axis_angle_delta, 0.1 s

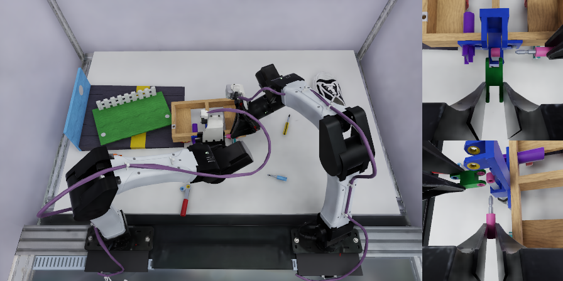R 304 -36 126, -23 84 -49, 95 8 -31, 11. L 245 35 127, 83 9 -55, 9 -100 -2, 22. Camera -181 12 955, 48 2 -88, 1 -100 -2

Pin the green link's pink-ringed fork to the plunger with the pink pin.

right position: -0.1 0.6 0.0; rotation: 0.74 -0.67 0.07 0.5; gripper: 0.0
left position: 0.4 -0.2 0.1; rotation: 0.16 -0.88 -0.44 0.4; gripper: 1.1
